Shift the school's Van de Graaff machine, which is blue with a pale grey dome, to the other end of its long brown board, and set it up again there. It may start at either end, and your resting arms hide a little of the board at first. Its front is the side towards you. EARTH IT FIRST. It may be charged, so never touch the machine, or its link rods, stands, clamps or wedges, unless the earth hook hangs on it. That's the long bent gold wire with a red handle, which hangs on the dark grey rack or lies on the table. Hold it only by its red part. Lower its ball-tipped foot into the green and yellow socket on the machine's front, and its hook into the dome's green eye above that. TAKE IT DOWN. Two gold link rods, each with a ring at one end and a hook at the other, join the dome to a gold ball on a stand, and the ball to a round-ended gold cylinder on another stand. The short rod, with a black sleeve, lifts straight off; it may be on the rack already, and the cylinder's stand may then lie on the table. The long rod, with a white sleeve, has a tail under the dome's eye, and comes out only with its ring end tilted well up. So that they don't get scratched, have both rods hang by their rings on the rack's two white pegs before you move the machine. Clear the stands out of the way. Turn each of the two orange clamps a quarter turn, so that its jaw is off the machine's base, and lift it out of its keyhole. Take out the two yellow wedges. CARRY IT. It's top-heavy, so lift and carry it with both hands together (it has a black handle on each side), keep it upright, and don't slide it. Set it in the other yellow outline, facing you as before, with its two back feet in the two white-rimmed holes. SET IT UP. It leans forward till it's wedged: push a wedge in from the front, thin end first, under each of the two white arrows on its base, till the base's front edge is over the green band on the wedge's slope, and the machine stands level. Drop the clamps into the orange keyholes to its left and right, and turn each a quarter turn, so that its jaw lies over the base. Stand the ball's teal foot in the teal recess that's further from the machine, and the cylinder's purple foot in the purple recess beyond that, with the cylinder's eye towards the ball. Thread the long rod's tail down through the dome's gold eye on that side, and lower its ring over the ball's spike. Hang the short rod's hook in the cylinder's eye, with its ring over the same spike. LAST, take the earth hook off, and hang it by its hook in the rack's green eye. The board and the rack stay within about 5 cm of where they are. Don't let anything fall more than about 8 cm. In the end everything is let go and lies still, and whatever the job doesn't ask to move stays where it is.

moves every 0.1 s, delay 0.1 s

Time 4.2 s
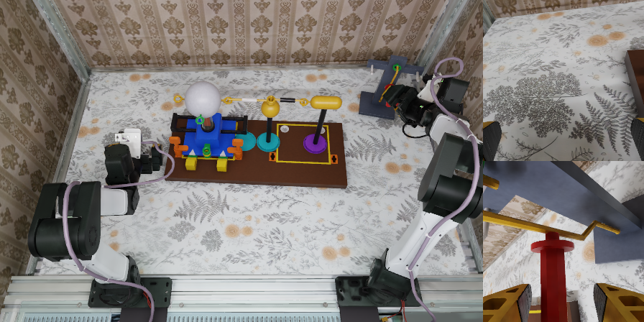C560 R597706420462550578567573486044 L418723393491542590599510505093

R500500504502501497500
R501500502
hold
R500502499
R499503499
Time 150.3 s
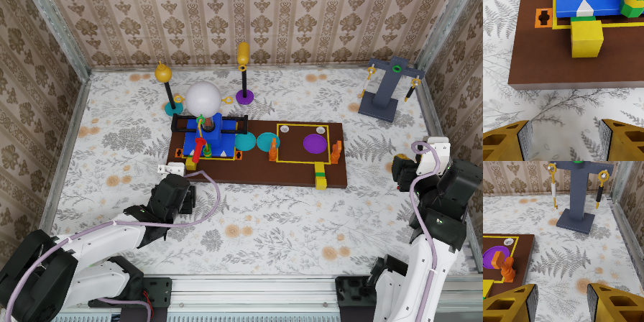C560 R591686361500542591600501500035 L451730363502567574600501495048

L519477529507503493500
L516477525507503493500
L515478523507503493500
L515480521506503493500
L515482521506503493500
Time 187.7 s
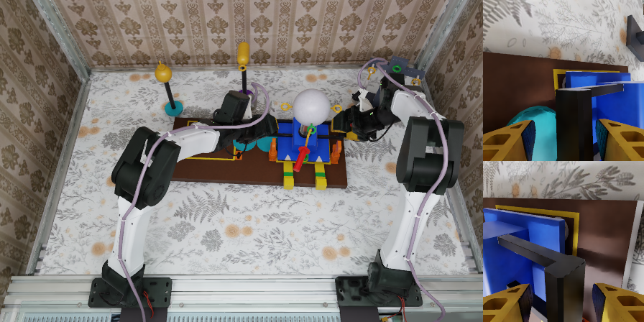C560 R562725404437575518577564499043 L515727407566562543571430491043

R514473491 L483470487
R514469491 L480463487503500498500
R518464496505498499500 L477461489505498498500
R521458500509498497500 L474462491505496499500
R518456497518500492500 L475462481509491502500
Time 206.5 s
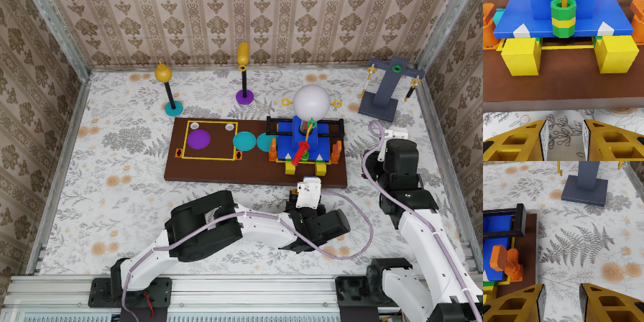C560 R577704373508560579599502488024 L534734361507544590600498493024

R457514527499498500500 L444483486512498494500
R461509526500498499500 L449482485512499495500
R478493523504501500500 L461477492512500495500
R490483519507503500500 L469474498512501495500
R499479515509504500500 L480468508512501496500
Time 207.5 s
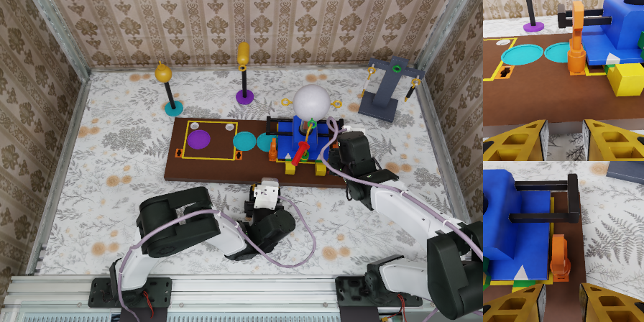C560 R560714380504567574600501494024 L510727367507523597600501493024

R500496503 L520469543508501499500
L515479533506502501500
L509490516503503502500
L506495505501503502500
R500502499 L505498499500503501500
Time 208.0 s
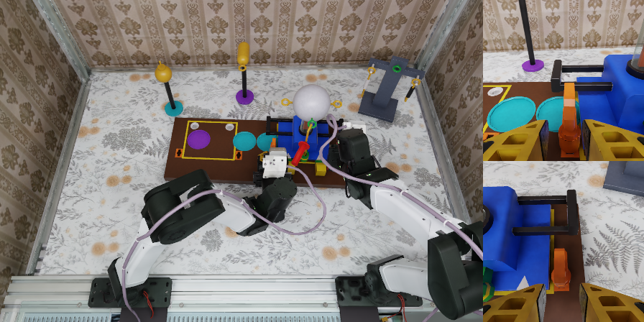C560 R560712381505564576600501493024 L515717383503513599600500497024

R500502499 L504499498500503500500
R500502499 L504499498500503499500
R500502499 L504500498500503499500
R500502499 L503500498
R499502499 L502500498
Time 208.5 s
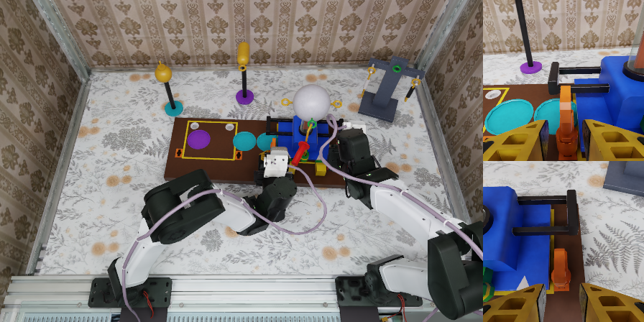C560 R560712381505564576600501493024 L515717383505512599600500495024

R500502499 L501501498
R500502499 L499501498
R499502499 L498501499
R500502499 L498501499
R500502499 L498501499
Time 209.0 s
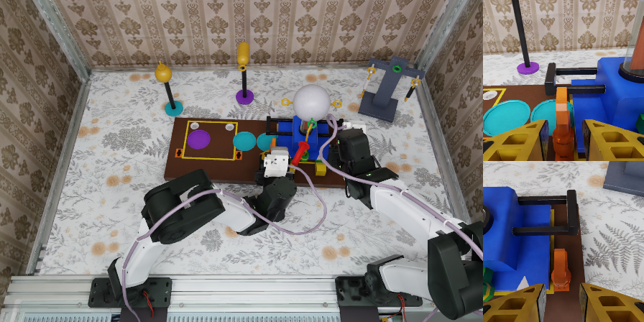C560 R560712381505564576600501493024 L516716383506512599600500494024

R500502499 L498501499
R500502499 L498501499
R500502499
R500502499
hold
R500502499
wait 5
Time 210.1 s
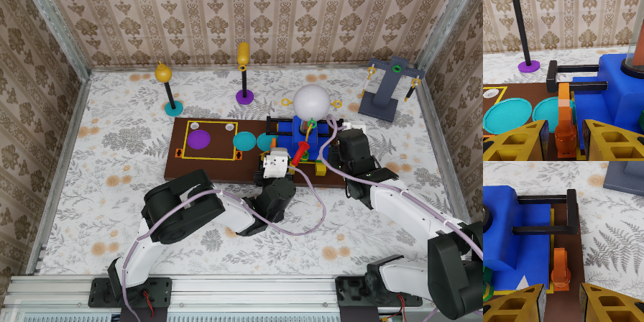C560 R560712381505564576600501493024 L516717383506513599600500494024

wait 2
R498503508501500501500 L502500508499501500500
R497505515 L503500515499503501500
R497506519502500501500 L506501519499504501500
R497501519504501501500 L506501520499504501500
R499496518505501501500 L508500517
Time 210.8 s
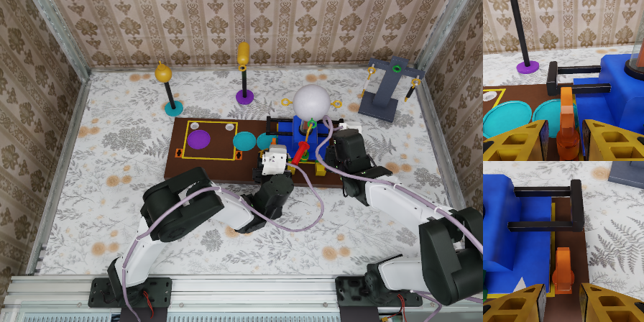C560 R560717383505566575600500494024 L515717386507514599600500493024

R501495515504501501500 L508503514500502501500
R502496513503501501500 L507505513
R502497512 L506506513
R502498512502501501500 L504506513500500501500
R502498512501501500500 L504505513
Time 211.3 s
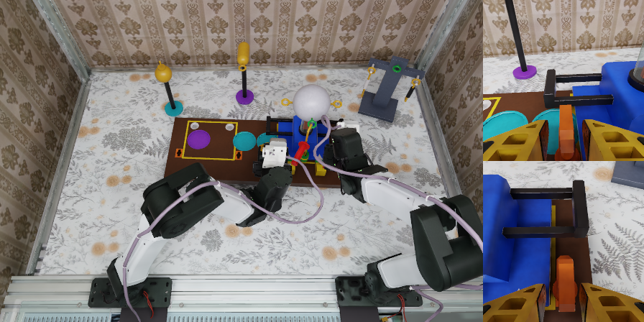C560 R560719386505566575600500493024 L516717389508513599600500491024

R502496511 L505504511
R501493510 L505504509
R501489510503501501500 L505504507
R501488510504501501500 L505504506
R501488510503501501500 L505504506
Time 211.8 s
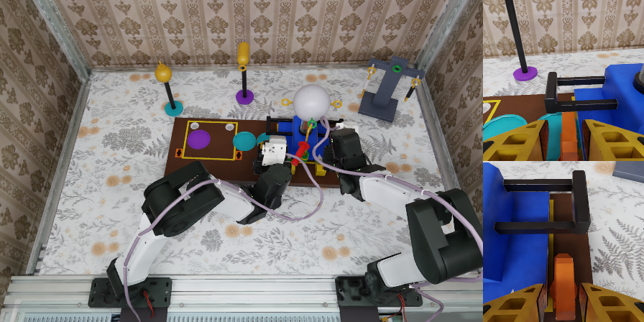C560 R560722387506567574600498493024 L515717391508513599600501492024

R501488510503501501500 L505504506
R500490508503501501500 L503504505
R500495504 L502503502
L501501501
hold
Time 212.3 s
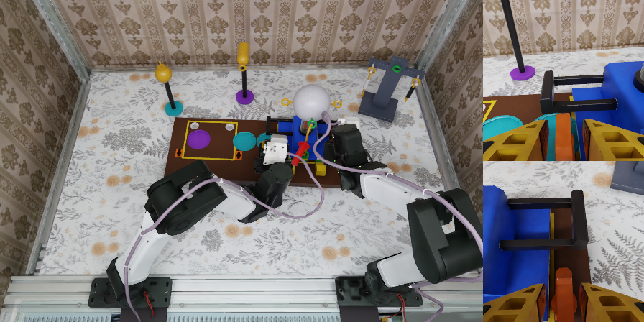C560 R560719389506565576600500492024 L516718393508513599600501491024

hold
R500500500500500500476 L500500500500499500476
R500500500500500500476 L500500500500499500476
R500500500500500500491 L500501499499499500492
R500500500500500500491 L500500499499500499493
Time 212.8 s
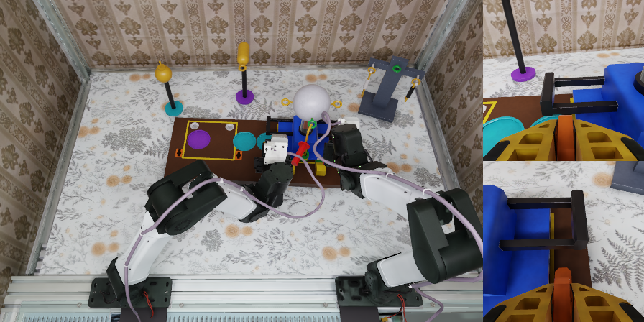C560 R560719389506565576600500492010 L516718393508513599600501492009

R500500500500500500491 L501500499499500499493
hold
hold
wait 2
R494497500501490500491 L507491498501509498492
R488495500501479500491 L513483497503519496492
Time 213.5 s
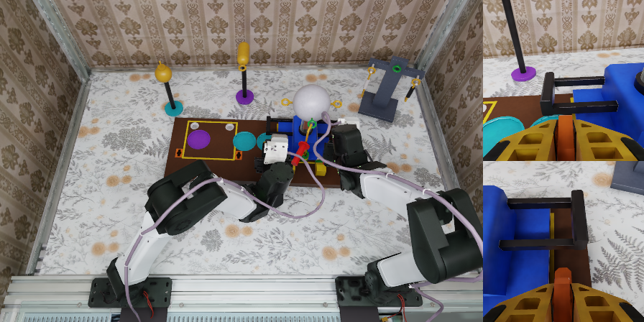C560 R560719389506565576600500493010 L516718393507513599600501492009

R487495498502474500491 L514483495503525496492
R486496496502471500491 L514483494503530496492
R486497496502471500491 L515484493503531496492
R486498496502471500491 L514484491503531496492
R487498495503471500491 L514485490503531497492
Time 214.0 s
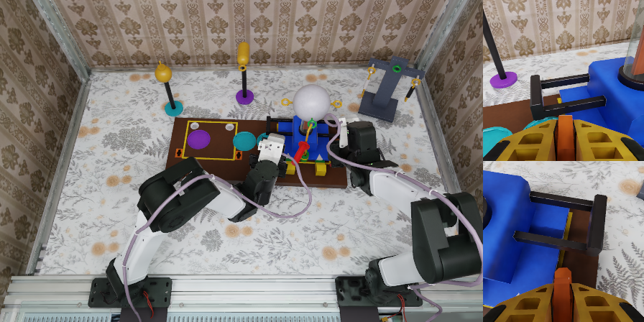C560 R559719389487567573598500518010 L517718393528514595596502471009

R487498494503471500491 L514485489503532497492
R487499494502471500491 L514486488503532497492
R488499493502471500491 L513487487503532498492
R488499493501472500491 L512487485503531498492
R489500492500472500491 L512488484503531498492
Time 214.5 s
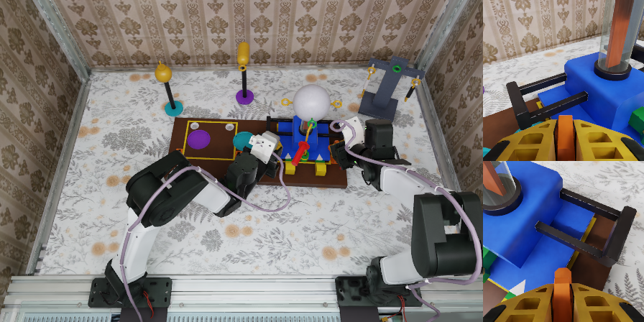C560 R558719389466565568589499546010 L518718393555514582583501445009

R489500491500472500491 L512493484502531499492
R490500490500472501491 L512499485501531500492
R491500489500472501491 L511499484501530500492
R491501488499472501491 L510500483501530500492
R491501487499472500491 L509500483501529500492
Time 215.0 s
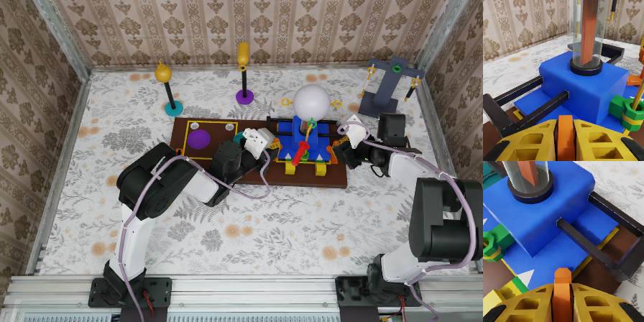C560 R558719388448565555572500569010 L519718392577514562563499422009

R492501486499473500491 L508501483501529501492
R493501485499473501491 L506501483501529501492
R493500484499473501491 L505502482501529501492
R494500484498474502491 L504502482501528501492
R494500483498474502491 L503503482500528501492
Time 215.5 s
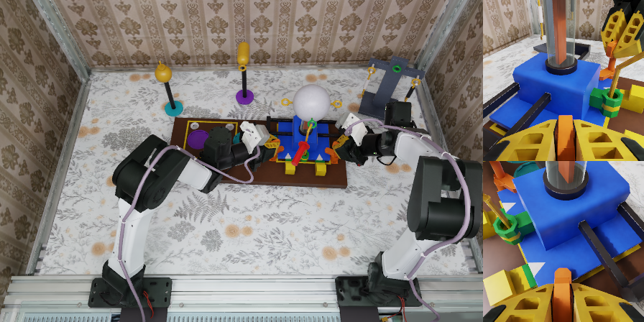C560 R557719387435566537549499587010 L520718391592514538538499408009

R495499483498474502491 L502503482500528501492
R495498482498474502491 L501504482499528500492
R496498484498475502491 L500503484499527500492
R497498485498476502491 L499503485499526500492
R498499491499480502491 L499502490500521500492
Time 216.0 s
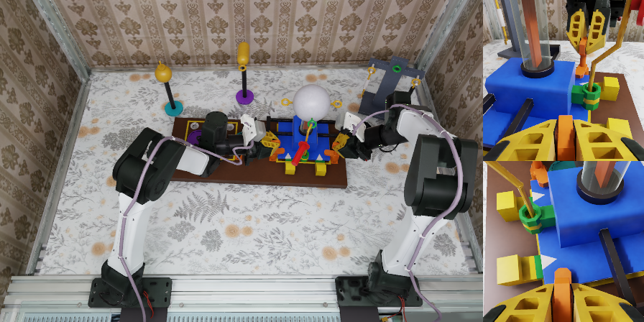C560 R557719387427567516522500598010 L520718390598514510511499401009

R499500497500485502491 L499500495502515500492
R499499497500490502491 L499500496502510500492
R499499497501494502491 L499500496502506500492
R499499497501496502491 L499500496502504499492
R499499497501497502491 L499500496502503499492
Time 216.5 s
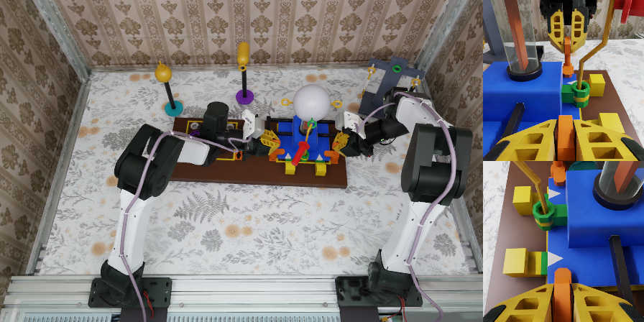C560 R557719386426567505508501600010 L520718389599514497497499400009

R499499498 L499500496502503499492
R499499498 L499500496502503499492
R499499498 L499500497
L499500498
hold
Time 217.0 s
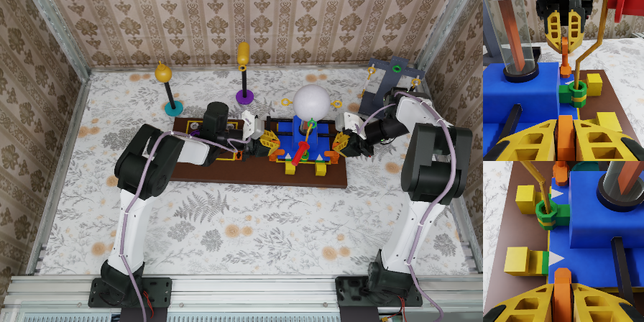C560 R557719386425566504506500600010 L520718389599514495495500400009

hold
hold
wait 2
R499500500500501501515 L500500500499500500516
R499500500500501501515 L500500500499500500516
R499500500499500501512 L500500500499500500513
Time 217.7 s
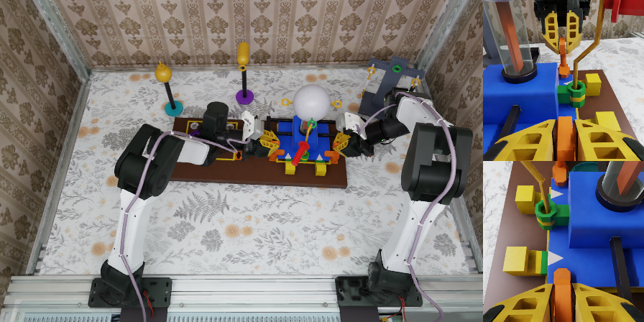C560 R558719387425566506506498600017 L520718388599513494494501400017

R498500495497500501500
R497500494496500501500
R497500492495500500500
R498501493495500500500 L500501502
R498501493495501500500
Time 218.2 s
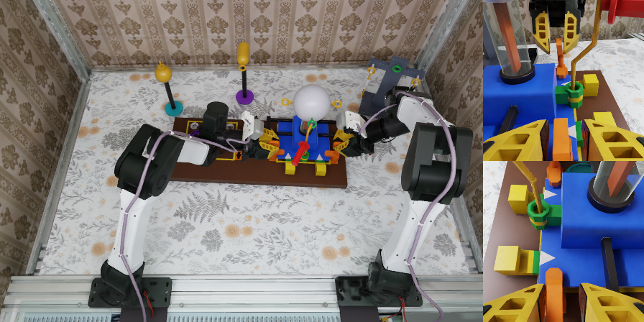C560 R558719388425565507506496600023 L520717388599513493493500400023

R502496490495500500500 L491495500501500500500
R507492487495499500500 L482488498502501500500
R512488488496499500500 L475488497
R517484493 L471488493
R518483495 L470484492503502500500
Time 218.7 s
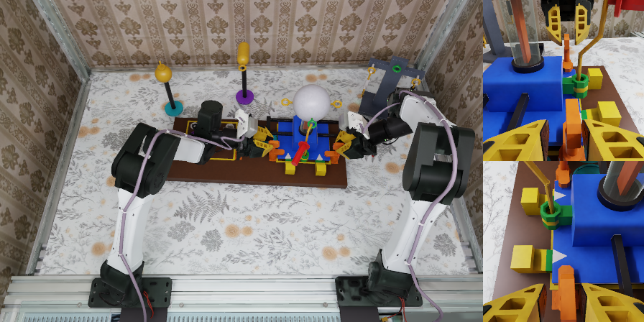C560 R559717385424565504506501600023 L515718390599513495495499400023

R517484495 L469479494504501499500
R519481498500502500500 L459477503505494498500
R523478502502506500500 L450478510505486498500
R520479501504515502500 L442481514504481498500
R515479499505522504500 L441480518505477498500
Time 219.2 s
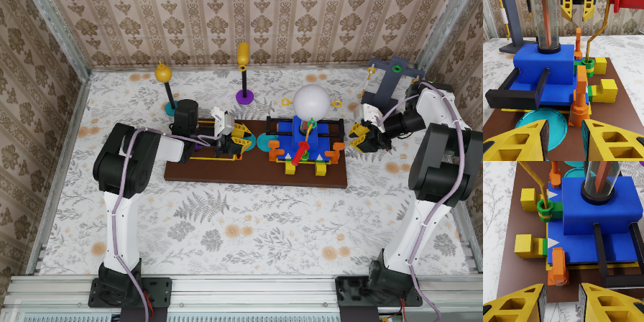C560 R567710387424564509511499599023 L498717394599513505505499400023

R508476494506526504500 L442480521505475499500
R506472496509528504500 L442481522505474499500
R506473497510529504500 L442481526505473500500
R507476498509530505500 L442482528504472500500
R509477498508530505500 L442485534503472500500
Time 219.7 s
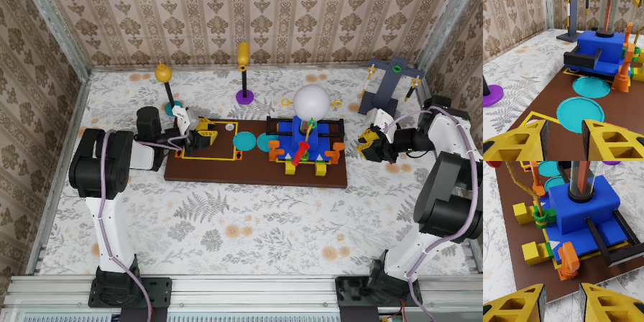C560 R569705379427560532541500591023 L473717403592514536537498407023

R510476499509530504500 L443488538502472500500
R511476498509530504500 L444489541502472500500
R512477498509531503500 L444490545502472501500
R514479497508532502500 L445490547503473501500
R517481497507534502500 L446493547502473501500
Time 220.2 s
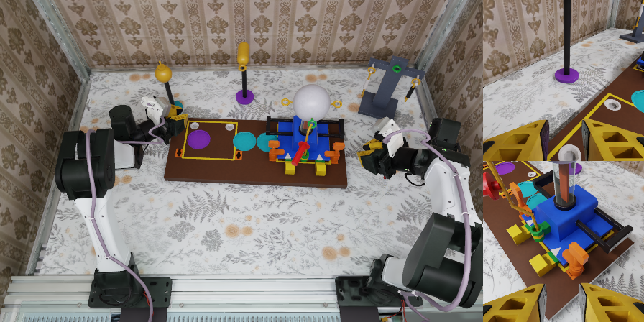C560 R568699372437554557569504573023 L450715418575514565566499425023

R519482496507535501500 L453498540501477500500
R519483496507535501500 L460499534501480500500
R519483495507535500500 L474499521501486500500
R518482495508534500500 L485498512501491501500
R513480496510527499500 L493496506501495501500
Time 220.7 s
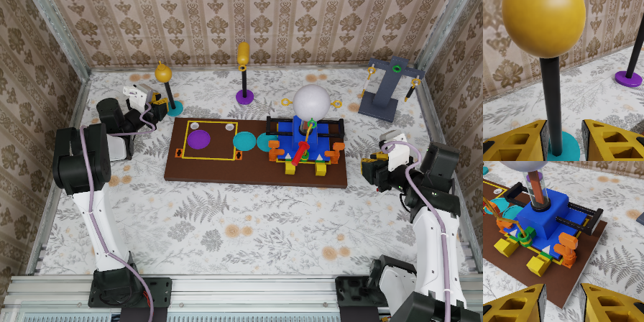C560 R570696364459551576590507544023 L435715431558513581582499442023

R507478498512520498500 L496495504502496501500
R508482503511514497500 L497496503501497501500
R511486506509511497500 L497496503501497501500
R514489508508510497500 L498496502
R513489508508508496500 L499496502
